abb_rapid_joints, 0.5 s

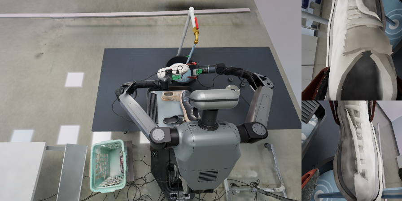R joints 32 139 -75 8 -23 -69, 517 -45 260, 27 86 -43, 73 11 67, 90. L joints -31 141 -52 63 67 -8, 511 91 238, 72 -38 -58, -66 -12 -74, 61. Camera -67 288 1166, 36 -2 -93, -6 -100 0
T_ROB_R: MoveAbsJ [32.0,138.6,-75.0,8.1,-22.9,-68.6], vmax, fine, tool0;
T_ROB_R: g_MoveTo 90.2;
T_ROB_L: MoveAbsJ [-30.8,141.2,-52.0,63.2,66.7,-7.6], vmax, fine, tool0;
T_ROB_L: g_MoveTo 60.8;

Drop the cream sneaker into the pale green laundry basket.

T_ROB_R: MoveAbsJ [32.6,137.7,-74.5,8.7,-23.4,-68.9], vmax, fine, tool0;
T_ROB_R: g_MoveTo 91.0;
T_ROB_L: MoveAbsJ [-30.5,140.1,-51.2,63.7,66.2,-7.4], vmax, fine, tool0;
T_ROB_L: g_MoveTo 19.8;
